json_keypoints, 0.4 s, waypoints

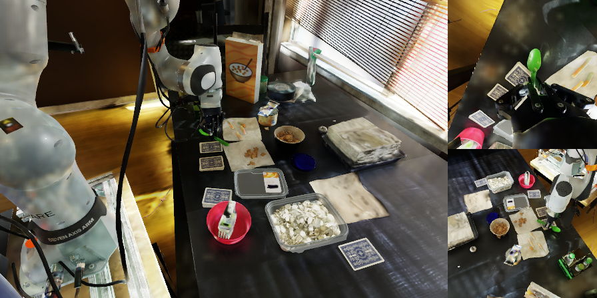R 477 217 41, -1 -1 -100, 96 30 -1, 16. Camera 143 -413 572, 40 65 -65, 84 -54 -2
{"arm": {"points": [478.2, 218.2, 160.7, 459.7, 211.7, 40.9, 494.1, 222.3, 40.4]}}

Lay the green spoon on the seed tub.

{"arm": {"points": [474.0, 109.6, 227.0, 463.5, 107.2, 107.1, 483.2, 111.3, 107.0]}}
